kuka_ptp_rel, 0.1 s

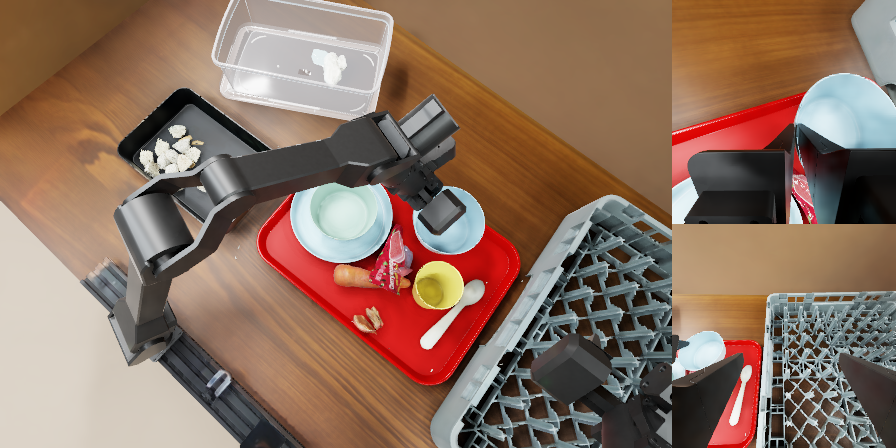R joints 1 69 73 -44 -1 0, 351 -240 294, 76 3 -64, 3 -100 -1, 86. L joints -18 117 88 -31 11 -8, 468 59 91, 42 -34 -85, -28 -93 23, 1. Camera 154 0 762, 24 19 -95, 65 -76 1

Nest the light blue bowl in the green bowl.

L: PTP_REL {A1 1.18, A2 -4.36, A3 -4.09, A4 -0.13, A5 -0.51, A6 -0.96}
L: GRIP(0.0)
